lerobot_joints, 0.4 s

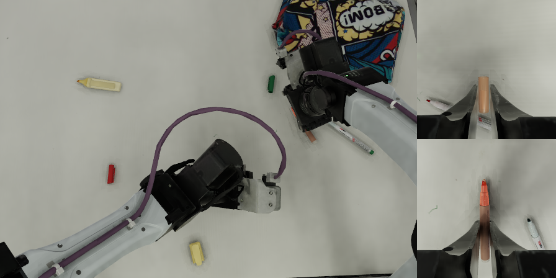R joints 13 112 76 -39 1 -8, 376 -218 27, 26 7 -96, 37 -93 3, 10. L joints -52 106 62 -12 15 42, 243 -46 35, 12 -60 -79, -97 8 -21, 11. Camera 143 0 758, 27 -1 -96, -4 -100 -1
{"right_j1.pos": 13.0, "right_j2.pos": 112.4, "right_j3.pos": 76.1, "right_j4.pos": -38.6, "right_j5.pos": 0.6, "right_j6.pos": -7.9, "right_grip.pos": 12, "left_j1.pos": -51.8, "left_j2.pos": 105.5, "left_j3.pos": 61.6, "left_j4.pos": -12.0, "left_j5.pos": 15.0, "left_j6.pos": 42.0, "left_grip.pos": 13}

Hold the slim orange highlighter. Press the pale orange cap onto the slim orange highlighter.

{"right_j1.pos": 12.8, "right_j2.pos": 108.3, "right_j3.pos": 83.7, "right_j4.pos": -56.3, "right_j5.pos": -11.5, "right_j6.pos": -47.5, "right_grip.pos": 0, "left_j1.pos": -61.9, "left_j2.pos": 102.8, "left_j3.pos": 54.7, "left_j4.pos": 6.7, "left_j5.pos": -11.8, "left_j6.pos": 47.9, "left_grip.pos": 0}
